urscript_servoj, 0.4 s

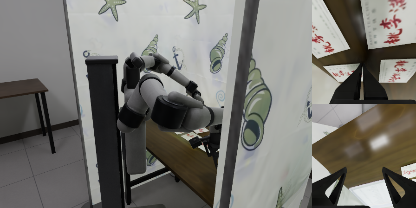R joints -60 83 -60 -127 -30 -52 -67, 342 -214 80, -2 -1 -100, 2 100 -1, 89. L joints -85 55 -99 -84 14 18 -51, 478 336 13, 6 8 -100, -100 -3 -7, 3. Torso joints 467. Base. Camera -24 -947 616, 15 93 -34, 99 -16 0
servoj([-1.0425, 1.4504, -1.0517, -2.2190, -0.5152, -0.9103, -1.1762]) # right
rq_move(3) # right
servoj([-1.4759, 0.9667, -1.7199, -1.4723, 0.2462, 0.3185, -0.8956]) # left
rq_move(248) # left
set_torso([0.467])
set_base([0.000, 0.000, 0.0000])

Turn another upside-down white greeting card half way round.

servoj([-1.4549, 0.9028, -1.6663, -1.4596, 0.3626, 0.5253, -0.8944]) # left
rq_move(250) # left
set_base([0.000, 0.000, -0.0006])
